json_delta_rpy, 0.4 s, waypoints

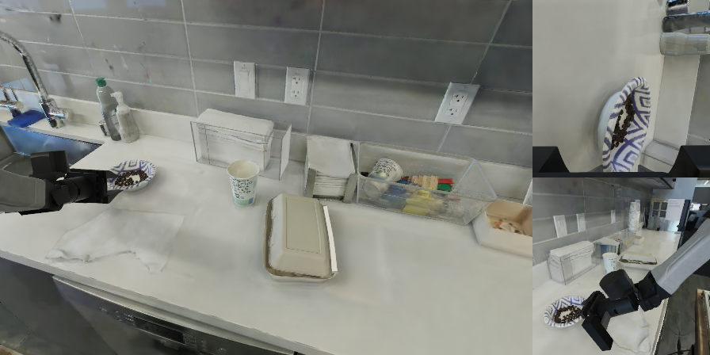R 500 209 57, 82 25 -52, 50 13 86, 38. Camera 53 -374 564, 75 24 -62, 32 -95 2

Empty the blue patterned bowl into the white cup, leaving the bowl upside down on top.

{"arm": {"position": {"x": 18.0, "y": 12.0, "z": -5.1}, "rotation": {"roll": 0.0, "pitch": -1.3, "yaw": 1.7}}}
